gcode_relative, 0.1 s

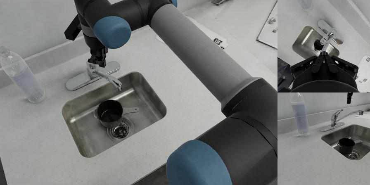R 683 94 198, 0 0 -100, 60 -80 0, 1. Camera 194 277 816, 43 -30 -85, -57 -82 0

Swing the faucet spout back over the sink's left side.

G91 G1 X-3.5 Y-5.2 Z-11.2 A0.0 B0.0 C1.6 S0.3
